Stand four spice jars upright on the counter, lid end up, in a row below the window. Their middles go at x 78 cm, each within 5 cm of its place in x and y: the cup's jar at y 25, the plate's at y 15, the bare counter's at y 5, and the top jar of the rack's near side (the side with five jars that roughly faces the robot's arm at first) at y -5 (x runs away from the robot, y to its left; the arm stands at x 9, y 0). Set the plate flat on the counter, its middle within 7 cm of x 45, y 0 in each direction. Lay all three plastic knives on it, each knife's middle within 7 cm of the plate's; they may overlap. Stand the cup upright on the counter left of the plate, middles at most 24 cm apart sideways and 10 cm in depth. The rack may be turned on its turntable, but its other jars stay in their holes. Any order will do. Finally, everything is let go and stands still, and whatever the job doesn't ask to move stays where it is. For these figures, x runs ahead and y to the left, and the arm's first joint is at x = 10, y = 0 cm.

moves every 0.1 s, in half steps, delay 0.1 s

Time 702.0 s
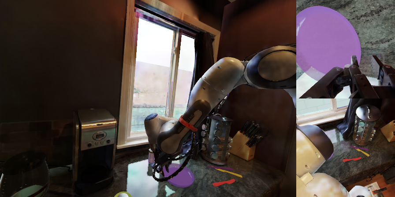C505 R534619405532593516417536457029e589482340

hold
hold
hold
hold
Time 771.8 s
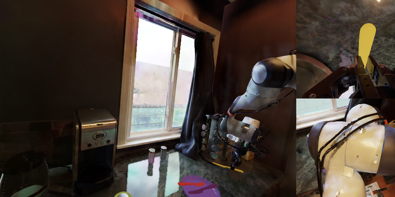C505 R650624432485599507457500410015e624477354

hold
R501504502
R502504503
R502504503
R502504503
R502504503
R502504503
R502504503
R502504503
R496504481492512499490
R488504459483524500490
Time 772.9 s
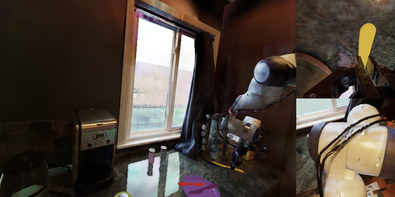C505 R650623431484598507456500410015e625476352

R479502436477536502490
R472498424475542503490
R466492419475546503490
R459486419478548504490
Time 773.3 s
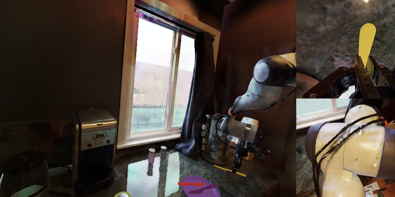C505 R648625424486599498441490420015e624476351

R454482422480550502490
R448482424481552501490
R444482429483552500490
R441484432484552499490
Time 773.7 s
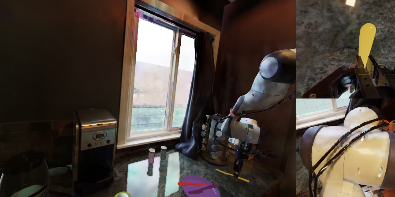C505 R643624413487599489423483439015e624473346

R439484436487554499490
R437484440489554498490
R434484446492554496490
R433486452494554495490
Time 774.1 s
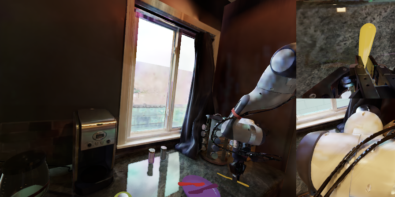C505 R635624404487598484409482463015e627471340

R431486459497554492490
R429488463500556493490
R424490466503556490490
R422490470503554490490
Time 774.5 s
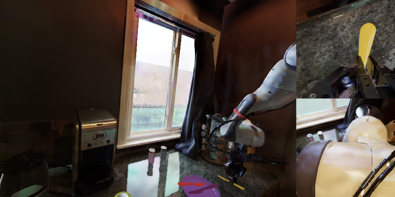C505 R626623398489598483401487490015e631469334

R421490473505554489490
R421490476506554491490
R422490477507556490490
R424492476507556490490
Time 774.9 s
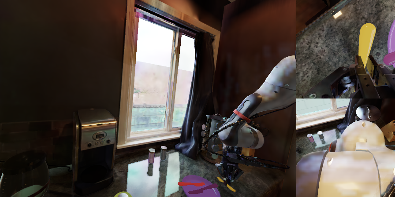C505 R615623394493599486402495517015e631468330

R424492476507556493490
R426492477507554493490
R428492475507554493490
R429490477507554493490
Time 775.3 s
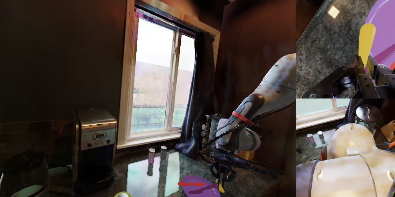C505 R604622391496599489410501544015e630467328

R428490475507556493490
R429492477509556491490
R431492476510556493490
R432494477510554493490
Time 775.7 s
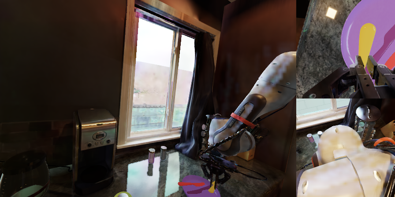C505 R592622388499600493426504567015e627467327

R434494476508554494490
R435496478508556494490
R433498482508556494490
R433500486508552494490
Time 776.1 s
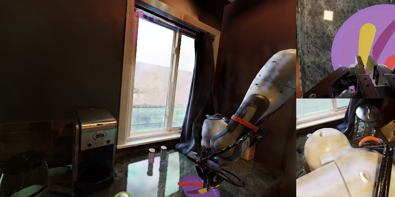C505 R582621384502600497448504585015e624467326

R451502493506538495490
R459514495505532496490
R469522498504526495490
R470526499503524498490
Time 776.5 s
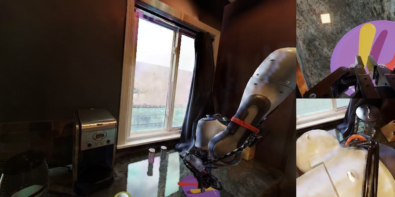C505 R575621381504600500466501594015e622467326

R470526499503520498490
R473524500502514499490
R481522501502508499490
R485524503
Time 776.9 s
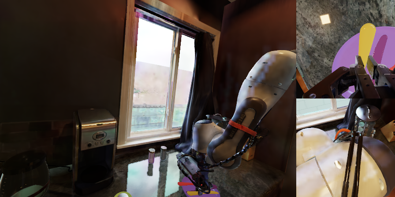C505 R572624380506600501475501597015e618468328

R489524505
R491526504
R491520504
R492514506
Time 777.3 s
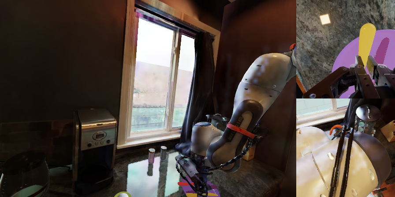C505 R571626380506600501476500597015e616469331

R492508506
R494506505
R494504505
R494504505
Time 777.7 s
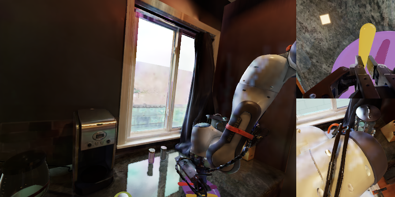C505 R571627380506600501476501597015e614470332

R495504504
R497504502
hold
R500502500500500500514
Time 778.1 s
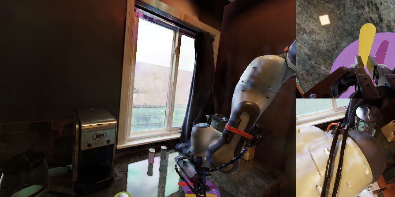C505 R571628381506600501477500597015e614470332

R500500500500500500511
R500500500500500500511
R500500500
hold
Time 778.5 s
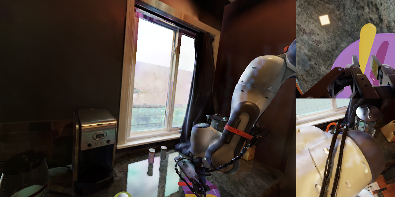C505 R570628381506600501477500597027e614470333

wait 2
R493478515
R487458529
R484432546500498500500
R487410554502496499500
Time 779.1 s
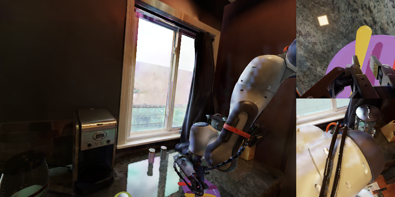C505 R568626384505600502477499597026e614470332

R505396555509484499500
R526390553515474497500
R547396545520466493500
R560404538521462492500
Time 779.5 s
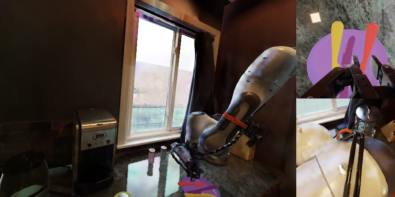C505 R566614394505599509470493595026e620468327

R567410531523460491540
R571416523523460491540
R572418522523460488539
R571420520522460486530
